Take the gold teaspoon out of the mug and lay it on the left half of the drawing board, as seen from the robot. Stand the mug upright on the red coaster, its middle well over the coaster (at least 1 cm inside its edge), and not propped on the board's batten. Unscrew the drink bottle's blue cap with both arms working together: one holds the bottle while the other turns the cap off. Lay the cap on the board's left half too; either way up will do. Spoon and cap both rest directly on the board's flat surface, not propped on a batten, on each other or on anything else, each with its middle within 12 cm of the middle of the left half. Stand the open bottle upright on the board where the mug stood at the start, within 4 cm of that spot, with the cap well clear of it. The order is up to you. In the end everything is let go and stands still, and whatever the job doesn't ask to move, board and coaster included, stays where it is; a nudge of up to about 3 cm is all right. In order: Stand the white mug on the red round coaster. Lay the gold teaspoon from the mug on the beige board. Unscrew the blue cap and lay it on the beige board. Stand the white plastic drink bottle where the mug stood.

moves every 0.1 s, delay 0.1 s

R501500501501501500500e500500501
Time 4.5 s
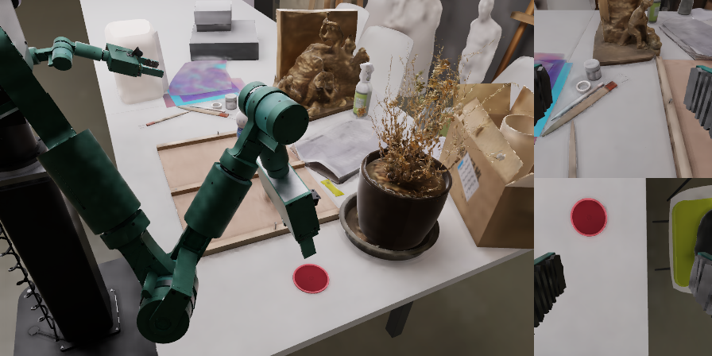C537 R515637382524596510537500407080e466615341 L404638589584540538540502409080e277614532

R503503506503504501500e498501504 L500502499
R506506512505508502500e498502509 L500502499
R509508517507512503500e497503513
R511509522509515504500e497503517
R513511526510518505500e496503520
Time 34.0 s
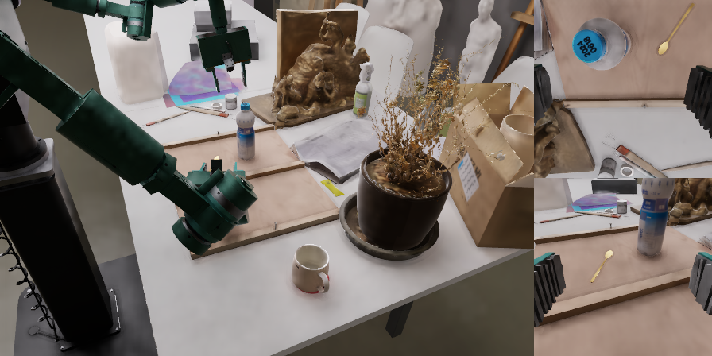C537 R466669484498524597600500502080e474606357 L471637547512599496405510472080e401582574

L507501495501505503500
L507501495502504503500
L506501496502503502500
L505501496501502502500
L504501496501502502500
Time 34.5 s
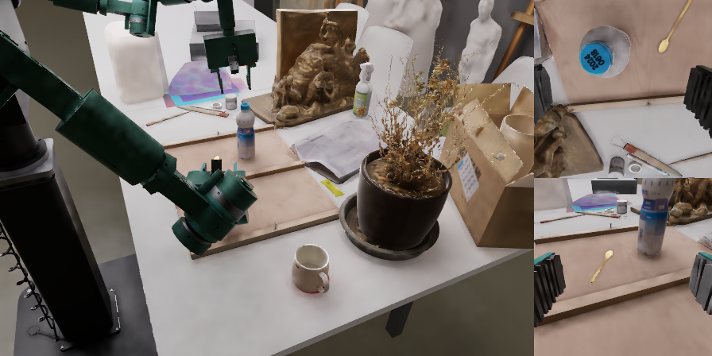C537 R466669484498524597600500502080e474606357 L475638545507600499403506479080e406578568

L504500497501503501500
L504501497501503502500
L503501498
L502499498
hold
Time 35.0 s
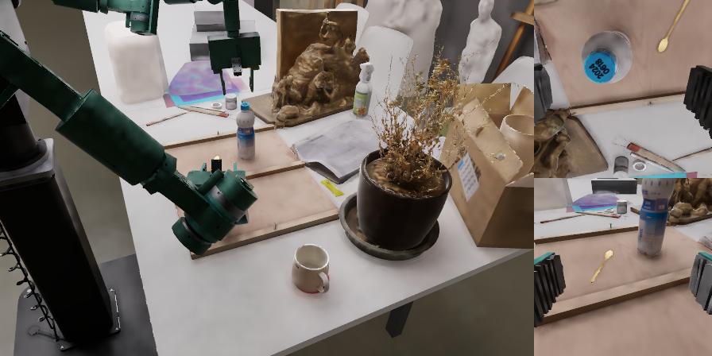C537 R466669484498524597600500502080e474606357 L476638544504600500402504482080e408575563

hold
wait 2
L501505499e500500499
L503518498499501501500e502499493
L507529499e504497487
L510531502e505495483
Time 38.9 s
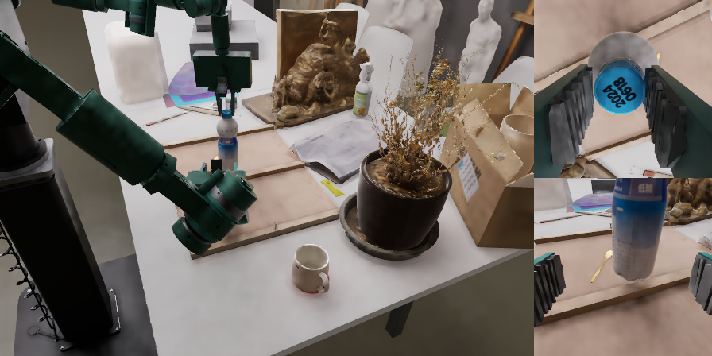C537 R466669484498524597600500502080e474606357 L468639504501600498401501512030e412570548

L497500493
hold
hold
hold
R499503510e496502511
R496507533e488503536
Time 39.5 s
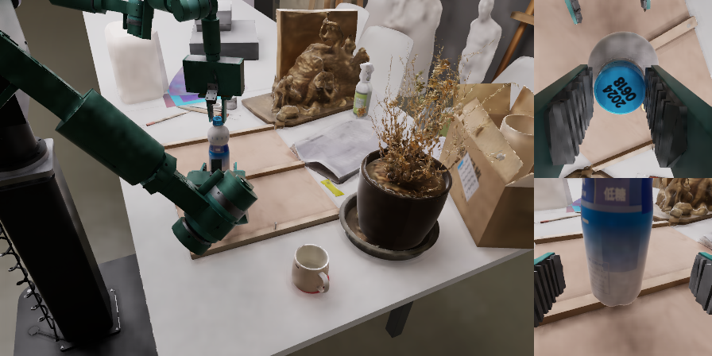C537 R466669485498524597600500502080e474606359 L465639498500600499401500517030e413570543

R491507550e481501555
R492503541e484499545
R491497521e492499521
R498500505
hold
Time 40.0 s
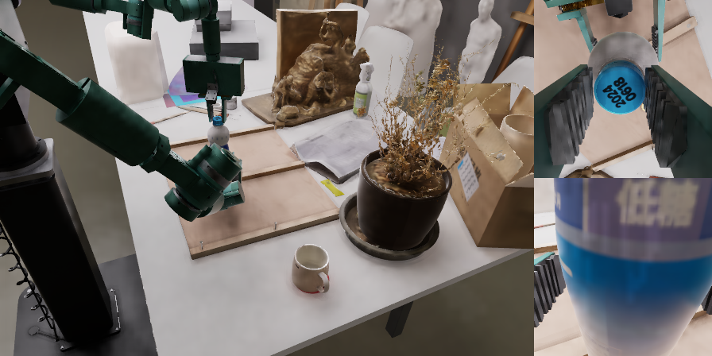C537 R463671501498524597600500502080e468606375 L465639498500600499401500517030e413570543

hold
hold
hold
R500500500500500500460
R499500500500500500460
R500500500500500500460
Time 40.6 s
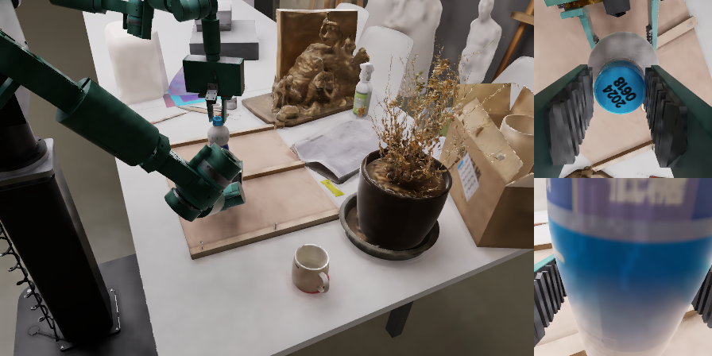C537 R463672501498525597600500502066e468606375 L465639498500600499401500517030e413570543

R500500500500500500460
R500500500500500500460
R500500500500500500460
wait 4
L500500500500476500490
L500500499500452500490
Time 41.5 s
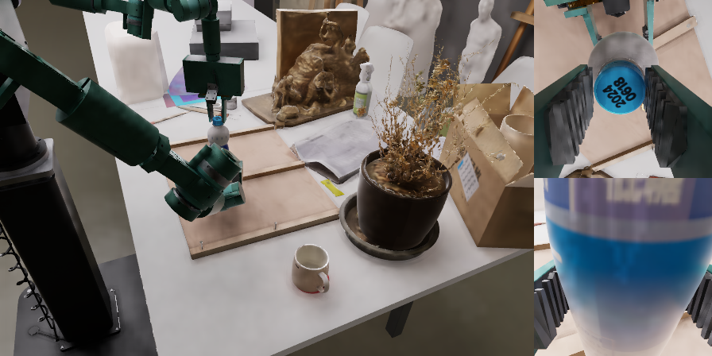C537 R463672501498524597600500502061e468606375 L465638498500600499400500509030e412570543

L500500500500446500490
L500500500500447500490
L499500500500448501490
L499500500500449501490
L500499499500463500490
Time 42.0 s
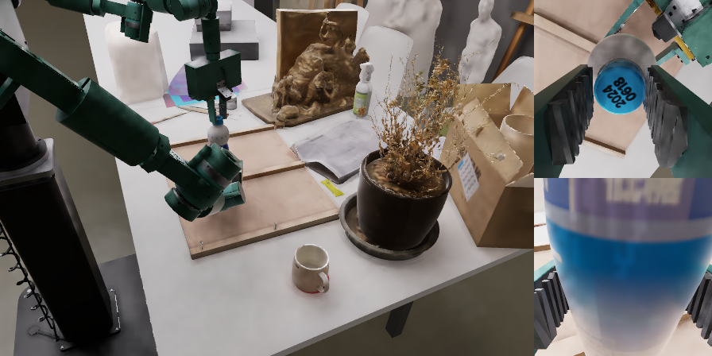C537 R463672501498524597600500502061e468606375 L465638498501600499440499420030e412572542

L500498499500478500490
L500498500500481500490e502495503
L500498500500481500490e502494503
L500497500500482500490
L500498500500482500490
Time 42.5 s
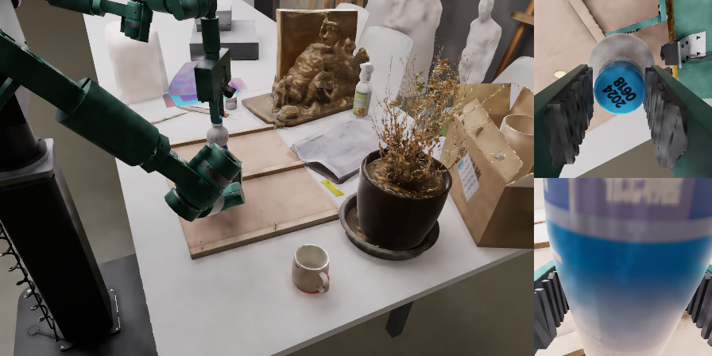C537 R463672500498525597600499502061e468606375 L465638498500600500481500402030e412572541

L500498499500481500490
L500499500500481500490
L500495500500481500490
L500492500500482501490
L500486500500482500490
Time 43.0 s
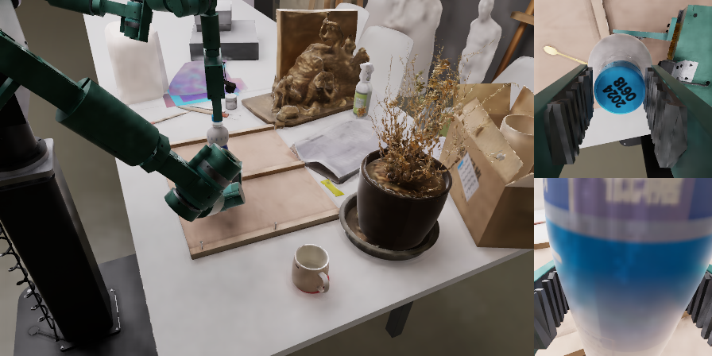C537 R463672500498525597600500502061e468606375 L465636498500600499518499402030e412572541

L500481499500481500490e504487504
L500489500500489500490e503489504
L500497500
hold
hold
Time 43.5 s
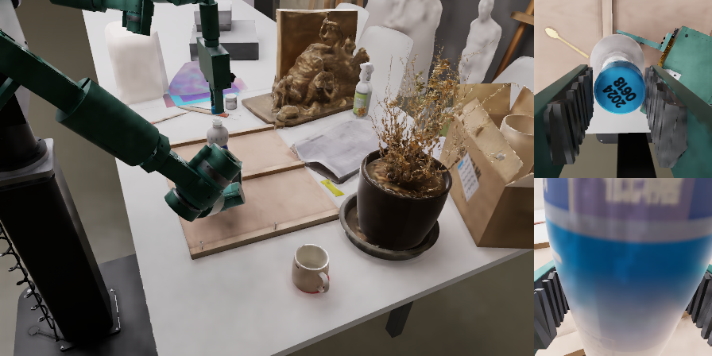C537 R463672500498525597600500502061e468606375 L465630498501600500537499407030e413568542

hold
R507499501500502500490e499501500
R526499503502508499490e494504501
R548501503503514499490e489508504
R564507497502519500490e485509506
R569513487501522500490e483510507
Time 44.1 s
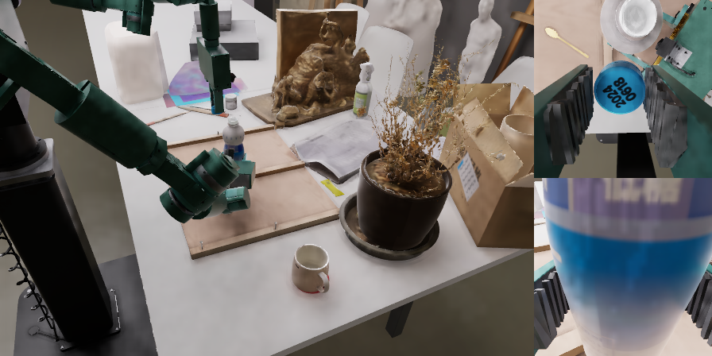C537 R479672501513522597599499487061e465608376 L465630498501600500537499407030e413568542

R566520477500523501490e483510507
R553524472498520502490e484508506
R537523473497515502490e488506504
R521516480498510501490e492504503
R507506492500504500490e496502502
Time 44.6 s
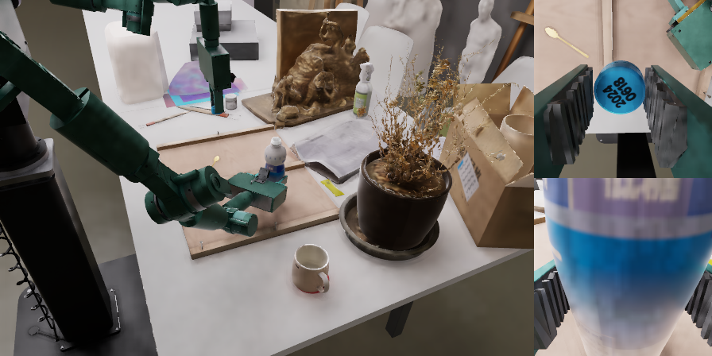C537 R507682489545525586588499453061e457612379 L465630498501600500537499407030e413568542

hold
hold
hold
hold
L503509506499497500490e499505504
L508533521497489501490e494518514
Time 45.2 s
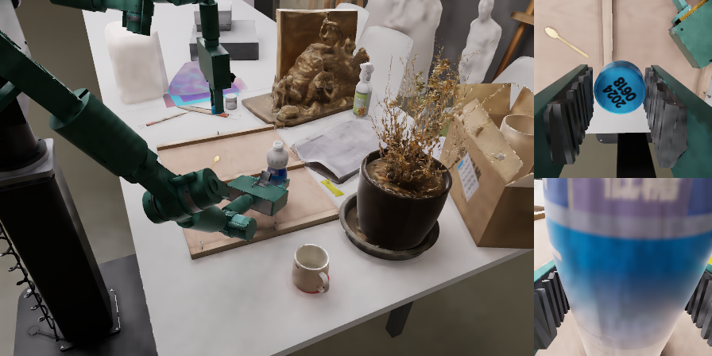C537 R508683488547524585588499452061e456613380 L465630498501600499538499407030e412570543

L510562542496480501490e487534526
L506586564497473501490e479545536
L496602583499470502490e470550540
L482604593502470502490e464549540
L471595592504474501490e462543537
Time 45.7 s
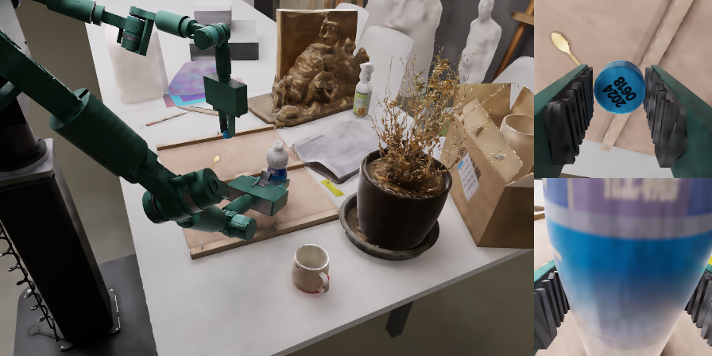C537 R508683488547524585588499452061e456613380 L467670528501600494574496432030e403588557

L467574578505480501490e466532530
L476544550504488501490e478519519
L489517520501496500490e490508508
L498502503
hold
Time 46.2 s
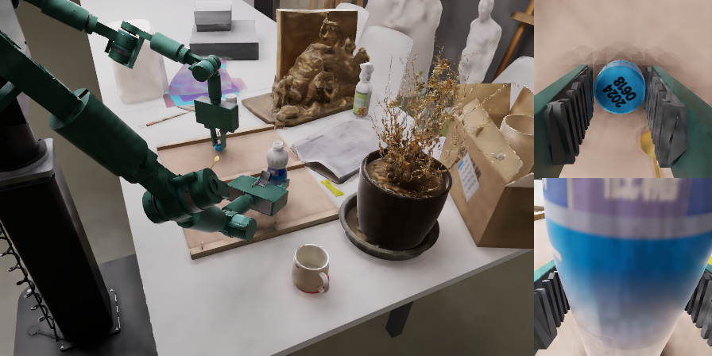C537 R508683488547524585588499452061e456613380 L456697555500600500588500453030e391600568

hold
hold
R500500500500500500520 L500500500500500500521
R501500500500500500520 L500500500500500500521
R500500500500500500516 L500500500500500500517
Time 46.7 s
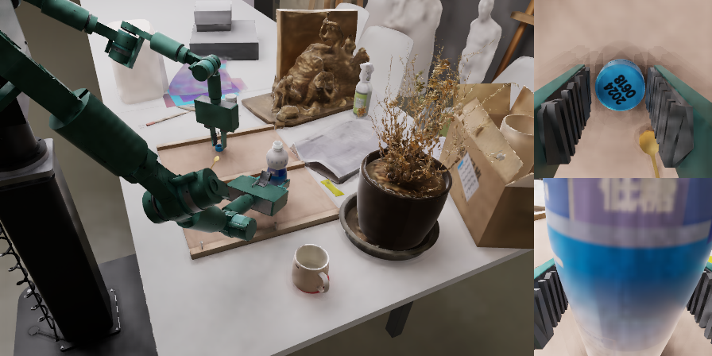C537 R508683488547524585588499452069e456613379 L456697555500600500588500453038e391600568

R500500500500500500505 L500500500500500500506
R498497496 L500495500
R495493492 L500490500
R495495487 L500489501
R496495487 L501489501
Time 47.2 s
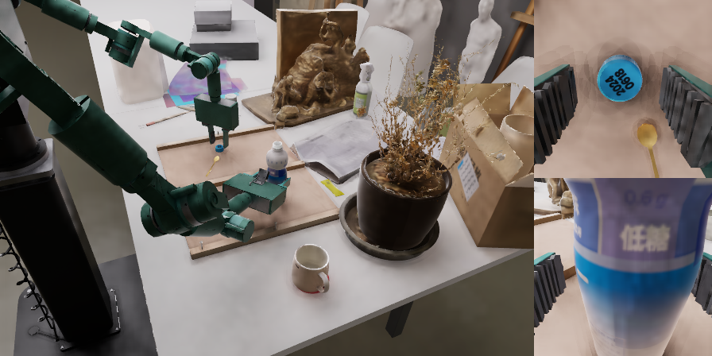C537 R506681487547523585588499452080e457615373 L456694555501600500588499453050e390600570

R496494488 L500488500
R495494489 L500488500
R495494489 L500489501
R495493489 L500488501
R495494489 L500488501
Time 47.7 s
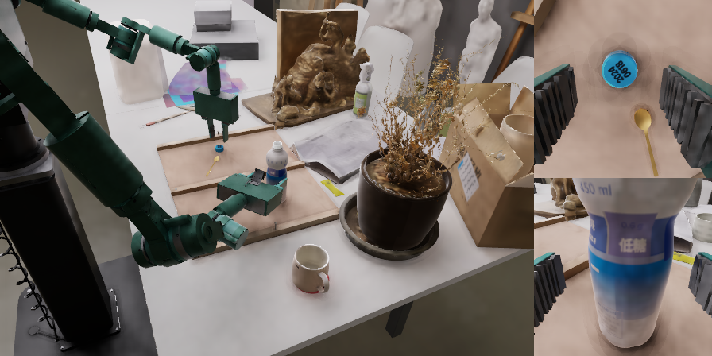C537 R503677482547523585588499452080e455620360 L456688555501600500588499453050e390599573

R495494489 L500488501
R496494489 L500489500
R495494489 L500489500
R497497494 L500494500
hold
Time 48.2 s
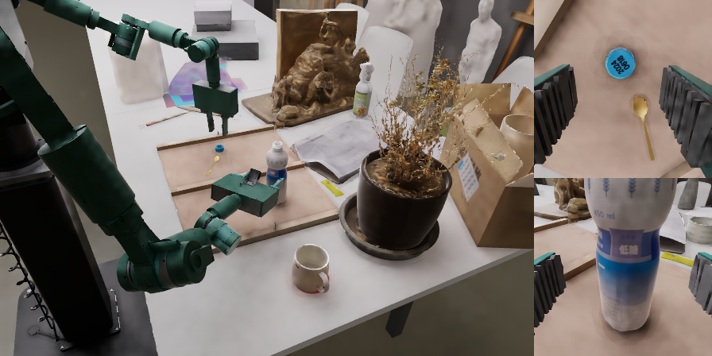C537 R500673476547524585588499452080e452622351 L456682555501600500588499453050e390597576

hold
hold
hold
hold
hold
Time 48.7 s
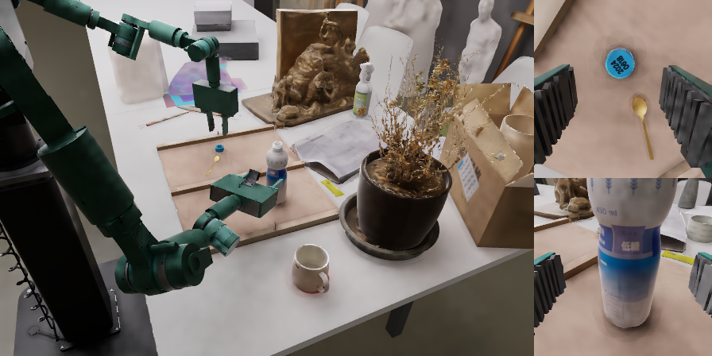C537 R500673476547524585588499452080e452623350 L456682555501600500588499453050e390597576

hold
hold
hold
hold
hold
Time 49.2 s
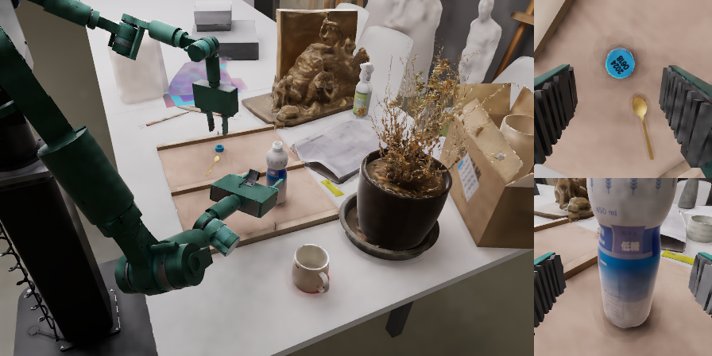C537 R500673476547524585588499452080e452623350 L456682555501600500588499453050e390597576

hold
hold
hold
hold
hold
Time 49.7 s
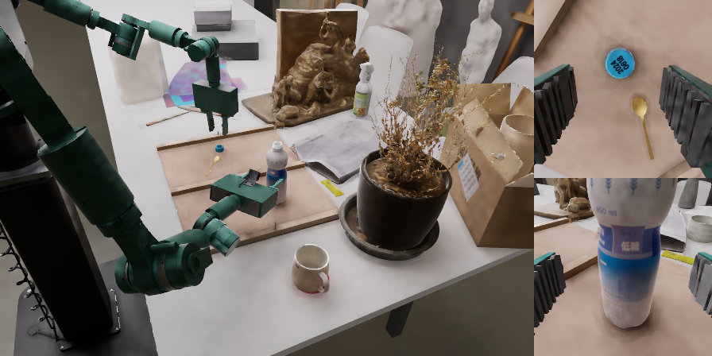C537 R500673476547524585588499452080e452623350 L456682555501600500588499453050e390597576

done
